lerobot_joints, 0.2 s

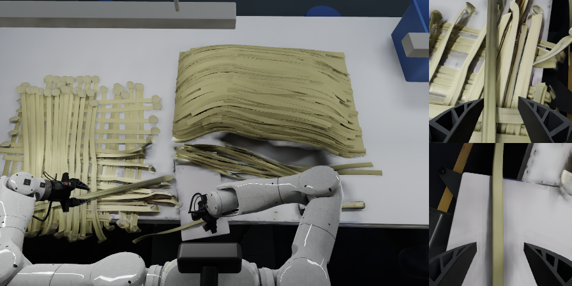R joints -13 -62 -28 -114 47 43 18, 221 39 45, -11 33 -94, 95 31 0, 54. L joints 45 -1 -18 -66 -35 -22 -73, 298 508 119, 12 -49 -86, -97 -24 0, 49. Camera 56 -13 1200, 40 1 -92, 1 -100 -1
{"right_j1.pos": -12.5, "right_j2.pos": -61.7, "right_j3.pos": -27.9, "right_j4.pos": -113.7, "right_j5.pos": 46.7, "right_j6.pos": 42.6, "right_j7.pos": 17.7, "right_grip.pos": 60, "left_j1.pos": 45.2, "left_j2.pos": -1.3, "left_j3.pos": -18.2, "left_j4.pos": -65.7, "left_j5.pos": -35.5, "left_j6.pos": -22.1, "left_j7.pos": -72.6, "left_grip.pos": 55}

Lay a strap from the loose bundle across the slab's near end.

{"right_j1.pos": -6.9, "right_j2.pos": -59.4, "right_j3.pos": -25.7, "right_j4.pos": -119.2, "right_j5.pos": 49.2, "right_j6.pos": 48.0, "right_j7.pos": 19.8, "right_grip.pos": 61, "left_j1.pos": 45.2, "left_j2.pos": -1.3, "left_j3.pos": -18.2, "left_j4.pos": -65.7, "left_j5.pos": -35.5, "left_j6.pos": -22.1, "left_j7.pos": -72.6, "left_grip.pos": 56}
